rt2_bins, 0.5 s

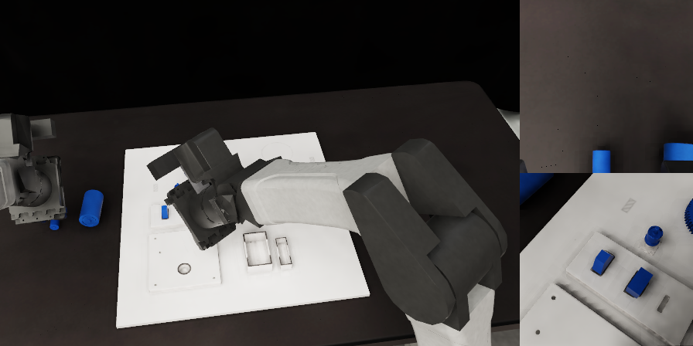R 395 16 37, 54 36 -76, 56 -83 0, 10. L 489 263 27, 64 2 -77, 3 -100 0, 26. Camera -121 10 706, 69 -12 -71, -16 -99 0

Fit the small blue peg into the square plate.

0 128 128 128 128 128 128 255 133 128 120 128 129 129 167
